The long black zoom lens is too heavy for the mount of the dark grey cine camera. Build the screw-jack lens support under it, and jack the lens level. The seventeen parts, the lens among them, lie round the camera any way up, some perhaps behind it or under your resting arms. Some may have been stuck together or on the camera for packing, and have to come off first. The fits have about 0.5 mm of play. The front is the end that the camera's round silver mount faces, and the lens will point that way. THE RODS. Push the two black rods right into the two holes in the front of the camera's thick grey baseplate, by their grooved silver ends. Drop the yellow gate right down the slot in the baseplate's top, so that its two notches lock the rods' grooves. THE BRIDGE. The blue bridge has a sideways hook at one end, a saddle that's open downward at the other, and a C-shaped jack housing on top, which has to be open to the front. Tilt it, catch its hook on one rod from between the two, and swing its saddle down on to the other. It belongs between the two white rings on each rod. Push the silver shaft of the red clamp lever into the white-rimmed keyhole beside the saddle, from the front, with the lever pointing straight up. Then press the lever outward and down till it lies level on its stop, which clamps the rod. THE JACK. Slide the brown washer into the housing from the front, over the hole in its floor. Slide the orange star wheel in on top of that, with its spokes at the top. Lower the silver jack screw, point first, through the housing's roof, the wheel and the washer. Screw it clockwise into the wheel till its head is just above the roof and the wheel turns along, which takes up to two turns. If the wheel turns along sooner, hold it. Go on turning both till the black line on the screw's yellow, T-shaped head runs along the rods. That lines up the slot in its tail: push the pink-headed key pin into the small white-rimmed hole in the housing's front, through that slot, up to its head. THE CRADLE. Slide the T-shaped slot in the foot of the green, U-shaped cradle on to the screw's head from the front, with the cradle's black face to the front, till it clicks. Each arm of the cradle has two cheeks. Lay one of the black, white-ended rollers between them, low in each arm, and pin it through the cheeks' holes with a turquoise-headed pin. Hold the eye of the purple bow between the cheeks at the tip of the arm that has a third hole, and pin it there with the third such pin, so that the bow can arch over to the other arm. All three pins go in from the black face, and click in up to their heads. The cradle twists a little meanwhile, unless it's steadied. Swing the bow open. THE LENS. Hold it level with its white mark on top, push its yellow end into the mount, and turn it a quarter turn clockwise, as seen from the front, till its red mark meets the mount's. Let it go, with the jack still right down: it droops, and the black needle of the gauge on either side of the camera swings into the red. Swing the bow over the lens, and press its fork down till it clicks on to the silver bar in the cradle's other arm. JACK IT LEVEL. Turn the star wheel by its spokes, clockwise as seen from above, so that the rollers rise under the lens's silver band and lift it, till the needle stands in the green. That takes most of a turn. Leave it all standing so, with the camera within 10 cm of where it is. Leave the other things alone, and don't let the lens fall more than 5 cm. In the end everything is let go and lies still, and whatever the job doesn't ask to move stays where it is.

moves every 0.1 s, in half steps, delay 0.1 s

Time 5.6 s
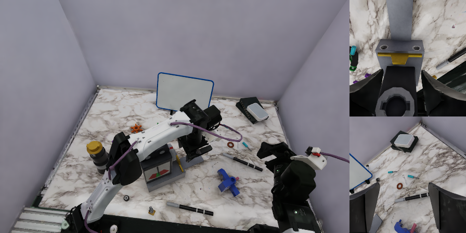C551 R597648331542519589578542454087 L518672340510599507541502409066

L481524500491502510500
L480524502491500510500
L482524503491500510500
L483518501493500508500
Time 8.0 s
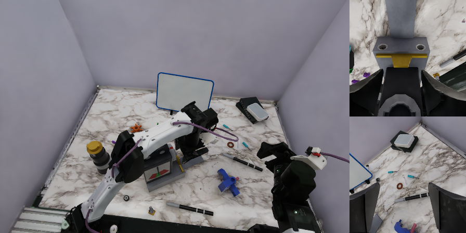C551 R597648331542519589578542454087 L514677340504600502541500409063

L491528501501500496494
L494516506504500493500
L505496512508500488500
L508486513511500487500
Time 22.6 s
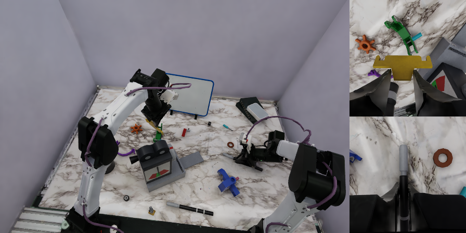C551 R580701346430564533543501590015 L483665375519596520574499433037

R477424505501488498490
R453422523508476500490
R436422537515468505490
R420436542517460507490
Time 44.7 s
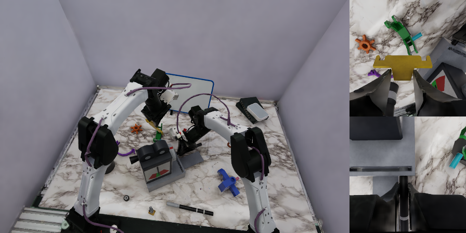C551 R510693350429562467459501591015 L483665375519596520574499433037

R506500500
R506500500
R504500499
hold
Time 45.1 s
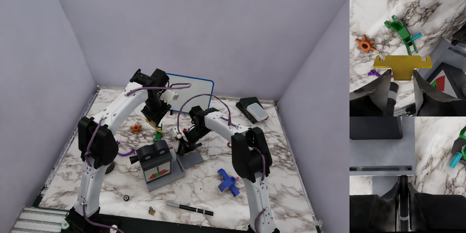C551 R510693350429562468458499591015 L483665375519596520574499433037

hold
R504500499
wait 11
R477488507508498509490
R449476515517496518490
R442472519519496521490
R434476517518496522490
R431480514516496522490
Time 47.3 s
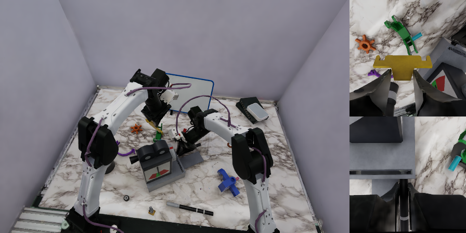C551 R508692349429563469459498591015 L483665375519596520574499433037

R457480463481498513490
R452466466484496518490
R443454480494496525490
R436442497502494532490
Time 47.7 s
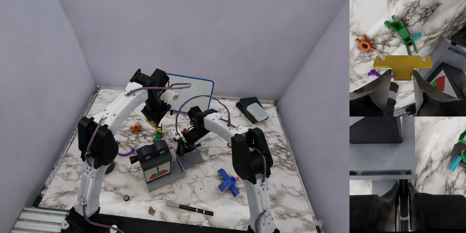C551 R508692349428563469459498591015 L483665375519596520574499433037

R433444513512494535490
R428444528522492536490
R430454528521492534490
R433464525520492531490
R433464506509492530490
R433464487499492529490
R432464477494492527490
R433466466489492528490
R443470474490494524490
R453474481492496518490
R462480486493498515490
R468484488494498513490
R475486492495500511490
R479488493495500509490
R482490497496502507490
R485494495497500503490
R488496498497502501490
R492498500
R490498499
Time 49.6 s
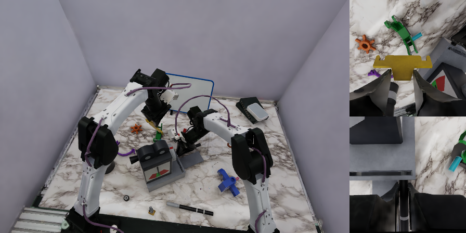C551 R509692349429563469459499591015 L483665375519596520574499433037

R488498498
R482498497
R480498496
R480498496
R480498496
R482498497
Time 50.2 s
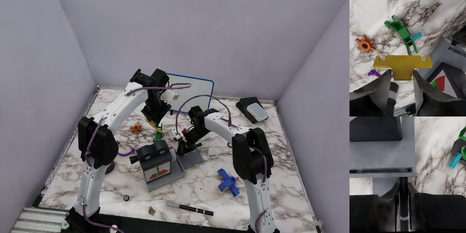C551 R509692350429564470460499592015 L483665375519596520574499433037

R484498497
R487498500
R487498500
R487498500
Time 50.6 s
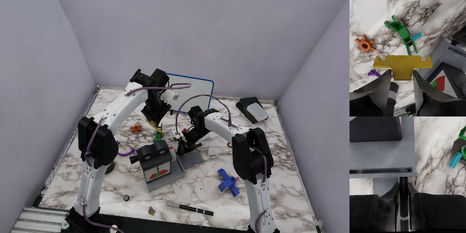C551 R509692350429564470461500592015 L483665375519596520574499433037

R487498500
R487498500
R489498501
R489498501
R490498499
R490498499
R490498499
R490498499
R470508482496494507490
R448518467493490510490
R455518442477490505490
R462516419464492501490
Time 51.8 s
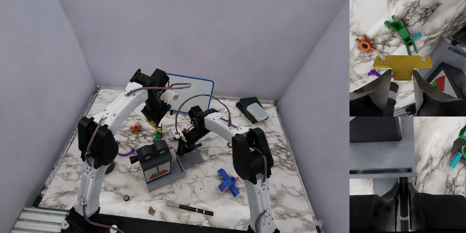C551 R509692350429564470461501592015 L483665375519596520574499433037

R458498413462492507490
R452480412461492511490
R441462429473490521490
R429444446482488530490
R422440469497488537490
R414434494512486542490
R415448503517486539490
R419462512522484536490
R429482499513486527490
R440502485505486518490
R439502473498486518490
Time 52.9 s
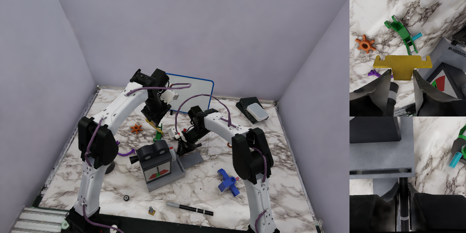C551 R508692349429563469461500592015 L483665375519596520574499433037

R449502463491488516490
R438486456488488524490
R428470448487486529490
R426464448484486531490
R423460444484486533490
R438468456488488526490
R450474465489490522490
R452474466490492520490
R460478473493492517490
R467482477493494515490
R472484481495496511490
R478488485495496509490
R481490488498496508490
R486492491498498506490
R490494493
R495496496499500502490
R495496496
R493496496
R493496496
R493496496
R493496496
R493496496
R493496496
R493496496
R493496496
R494498498
R497500501502500501490
R496500501502500501517
R496500501502500501517
R496500501502500501515
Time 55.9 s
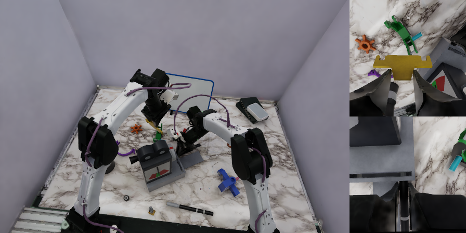C551 R507692349428562470461500592029 L483665375519596520574499433037

R506504502
R506504500
R506504500
R506504500
R527496508
R547488517
R571476527
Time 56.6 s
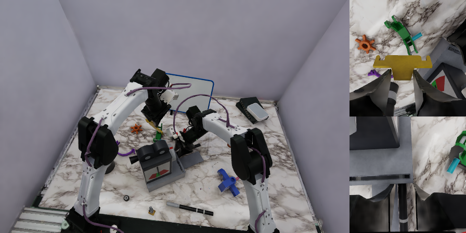C551 R506691349428562470461500592030 L483665375519596520574499433037

R592470533
R594484529502498492500
R595486511498500485500
R587486490496498478500
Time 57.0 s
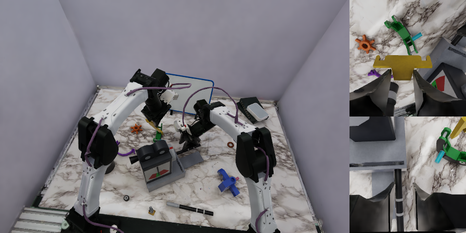C551 R515684356424560473464496593030 L483665375519596520574499433037

R571470460497500470500
R562452442501502465500
R554444427506506460507
R546442412507510458507
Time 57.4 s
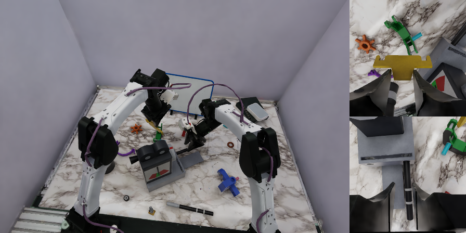C551 R518678349428563471465503594032 L483665375519596520574499433037

R540458414507514458505
R542486421509520459500
R546506428512526462500
R547518437513528464500
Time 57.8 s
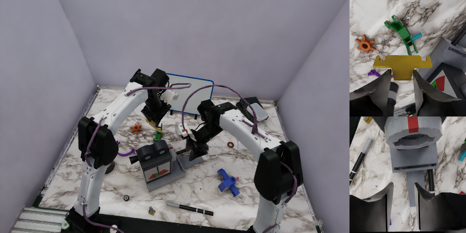C551 R518670332433569473470508595037 L483665375519596520574499433037

R541520444519530466500
R533522449521532467500
R529528455520532469500
R528536458522534471500
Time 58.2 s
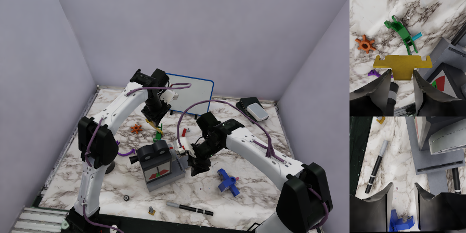C551 R519670316438575479479510597037 L483665375519596520574499433037

R527544462522538476500
R527548467522538477500
R525552472524540482500
R522556482524542489500
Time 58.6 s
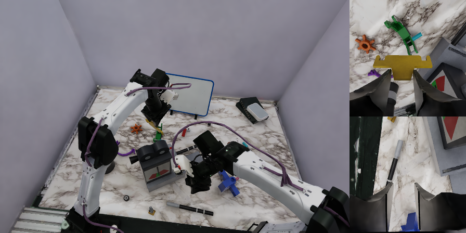C551 R519675303440579486489510599037 L483665375519596520574499433037

R523560486525544493500
R522548505523538493500
R517538518524536497500
R514532528523534499500
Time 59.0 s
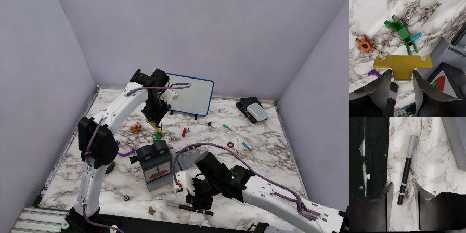C551 R520681293439579493500509600037 L483665375519596520574499433037

R518538522523532499500
R520534523521528498500
R516528530523526499500
R516524534523524499500
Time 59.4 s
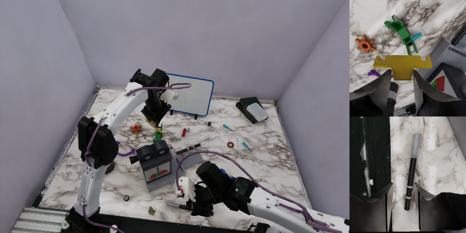C551 R520685289437577497508510599037 L483665375519596520574499433037

R516524534522524496500
R517522533522522496500
R516522534523522495500
R516522534523522495500
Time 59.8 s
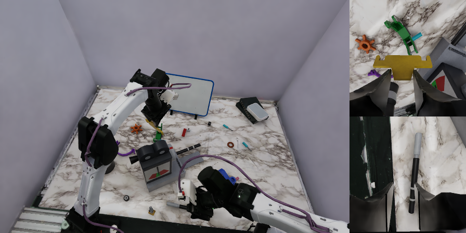C551 R520687287435576500511510599037 L483665375519596520574499433037

R517520539523520495500
R518516543523518495500
R519514546523516493500
R519512548523516493500
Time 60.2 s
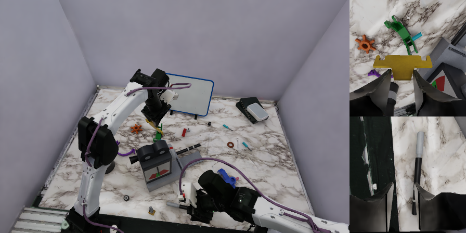C551 R520688286434575501513510599037 L483665375519596520574499433037

R519512546523516493500
R519514546523516493500
R518512541521514492500
R516508536517512493500
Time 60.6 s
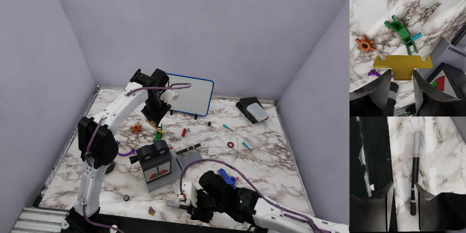C551 R521689288435576505515506599037 L483665375519596520574499433037

R511504531515508492500
R510504522510506495500
R507504513506504495500
R505502506
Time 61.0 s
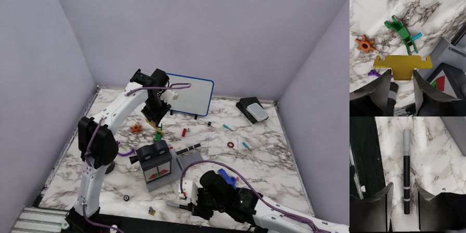C551 R522689292437576512519500598037 L483665375519596520574499433037

hold
hold
R499502496
R499502496
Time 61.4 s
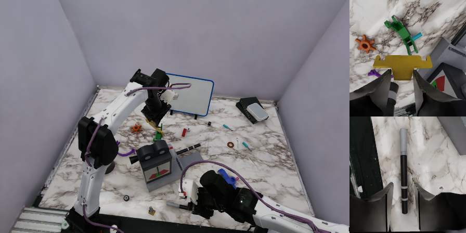C551 R522690292437577513520499598037 L483665375519596520574499433037

R499502496
R499502496
R499502496
hold
R499502496
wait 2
R497520497
R492534498
R492538498
R487532502499500502500
R481520507
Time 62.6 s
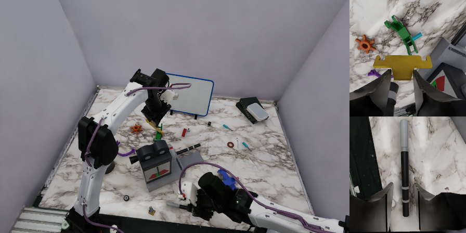C551 R523696291440579511520501598037 L483665375519596520574499433037

R479516508505500506500
R482514505
R484512503
R484510505505502506500
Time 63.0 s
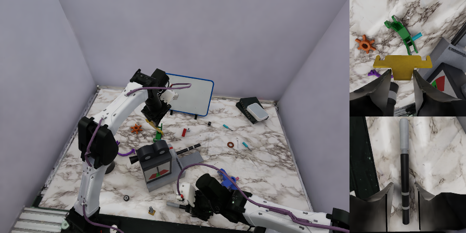C551 R522699291439579511519502598037 L483665375519596520574499433037

R486512506
R486514506
R487508508
R489502507
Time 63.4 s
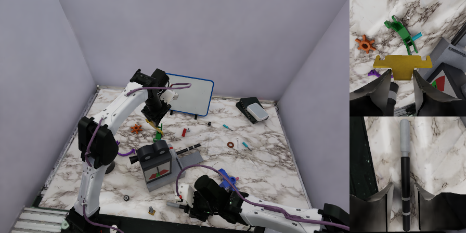C551 R520701292438578511520502598037 L483665375519596520574499433037

R496502505
hold
hold
R499502502503500499469
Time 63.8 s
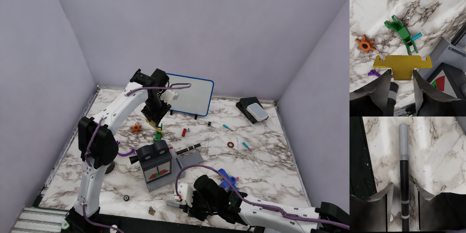C551 R520701292438577512520501598037 L483665375519596520574499433037

R499502502503500499469
R500502500501500498478
R500502500500500500492
R500502500500500500492
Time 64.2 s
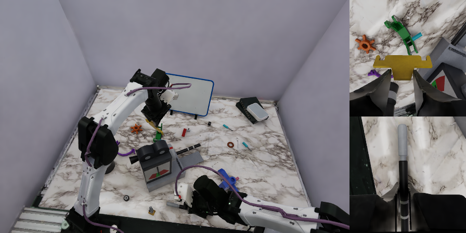C551 R519701292438577513520500598015 L483665375519596520574499433037

R500500500500500500492
R500502500
R502502501
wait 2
R502470501
R502442501
R502406501
R496374505
R495358515502496501490
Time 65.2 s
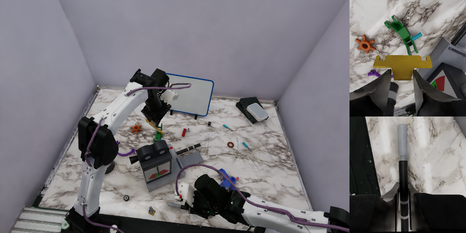C551 R520693292438578512520500598015 L483665375519596520574499433037

R506362514502494494490
R524388524500488485490
R537408530500480479490
R548438548500470475490
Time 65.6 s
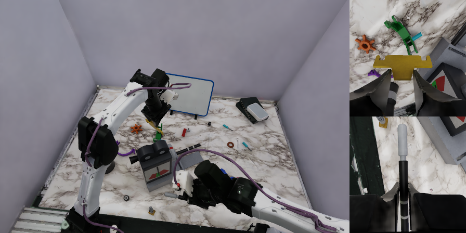C551 R519675298440578514519497598015 L483665375519596520574499433037

R550462555498462474490
R542478540496462480490
R539480542496456486490
R534476546496452492490
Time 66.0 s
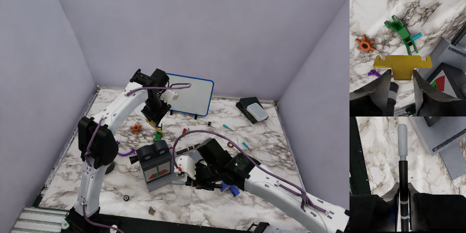C551 R526674309451587507508496600015 L483665375519596520574499433037

R531472556495452496490
R532472565495454503490
R534472559493452508490
R532470558492450512490
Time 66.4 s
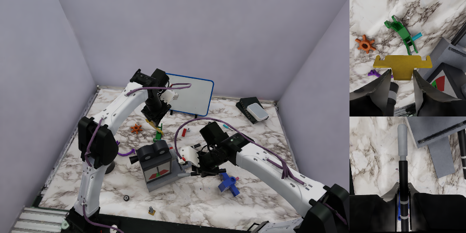C551 R532674321454589497491499600015 L483665375519596520574499433037

R521470534492460512490
R518476531493462517490
R520480531491462522490
R520480538488464524490
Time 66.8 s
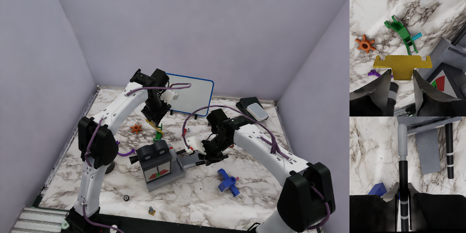C551 R536674331453588488475500597015 L483665375519596520574499433037

R524498545491470529490
R520514536490472531490
R509504511492476527490
R501516504492480525490
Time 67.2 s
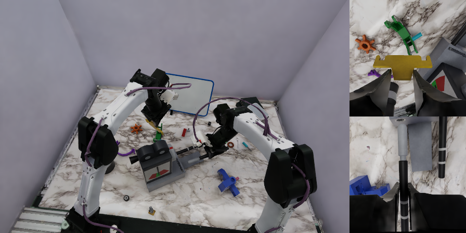C551 R542681341449584480465501594015 L483665375519596520574499433037

R492518498493484521490
R490520497493488521490
R486524491492492518490
R483522488493496517490
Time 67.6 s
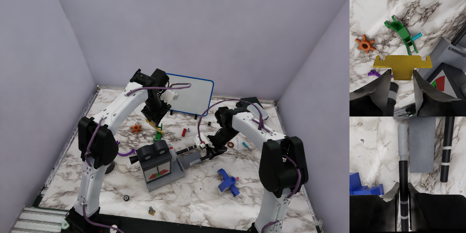C551 R542688343447581475459501591015 L483665375519596520574499433037

R485514483493500515490
R482508484493500515490
R483502486494500513490
R479496485494500513490
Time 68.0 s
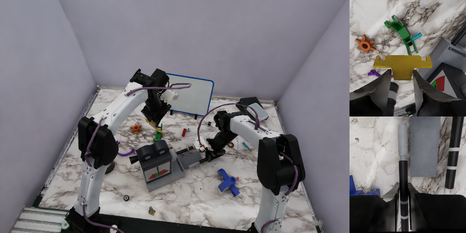C551 R542693342446581475458500591015 L483665375519596520574499433037

R477492480492502512490
R474490477492502512490
R470488474490502512490
R470484476490502512490
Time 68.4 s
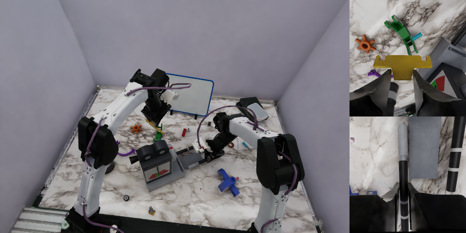C551 R541695342446581476458499591015 L483665375519596520574499433037

R475480480490502512490
R481476481490502512490
R485476481490502512490
R485476481490502512490
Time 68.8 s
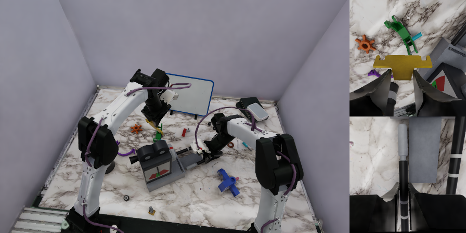C551 R540695342446581476458499591015 L483665375519596520574499433037

R485476481490502512490
R487478481491502510490
R491480482492502506490
R495484488494502505490
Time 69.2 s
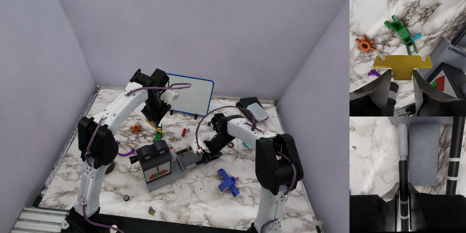C551 R538694340443578473458500591015 L483665375519596520574499433037

R498486493
R500488500
R501490503
R503492505
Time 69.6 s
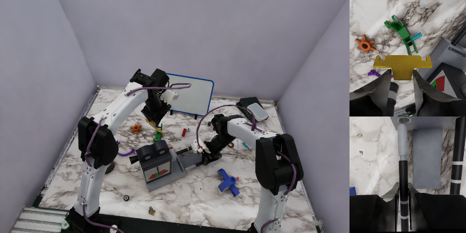C551 R538693339442576471459503591015 L483665375519596520574499433037

R502492507
R502494507
R503498505
R501500504
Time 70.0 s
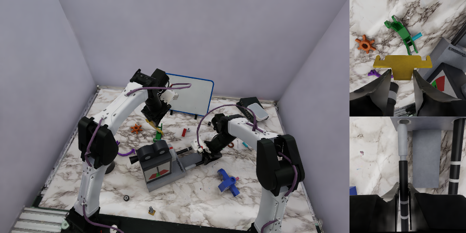C551 R538692339441576472459502591015 L483665375519596520574499433037

R501502504
R501502504
R501502504
R501502504
R501502504
R501502504
R501502504
R501502504
hold
R499502504
R495504503
R493506502
R491508501
R492508500
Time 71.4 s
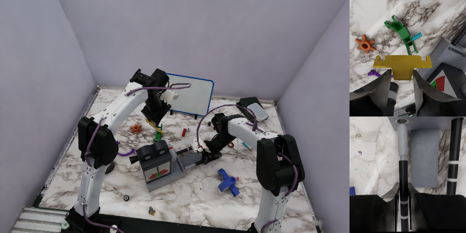C551 R537692340441576474460500591015 L483665375519596520574499433037

R492506498
R495506496
R497506495
R497506495
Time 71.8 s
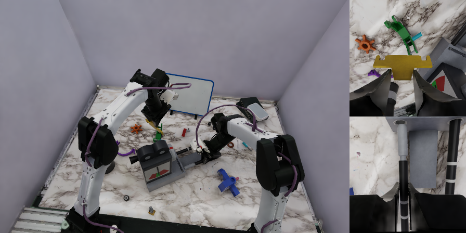C551 R537693340441576474459500591015 L483665375519596520574499433037

R497506495
R497506495
R499506496
R501506498
R501506498
R501506496
R501506498
R501506496
R501506496
R501506496
R501506496
R501506496
R501504496
R501504496
R503504497
R503504497
R501504496
R501504496
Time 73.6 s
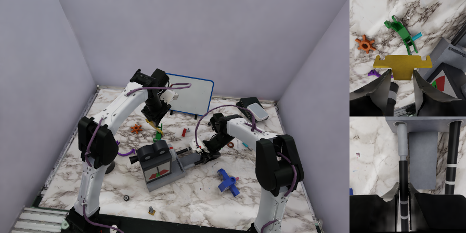C551 R536693340441577473459500591015 L483665375519596520574499433037

hold
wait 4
R499500497
R495500496
R489500495
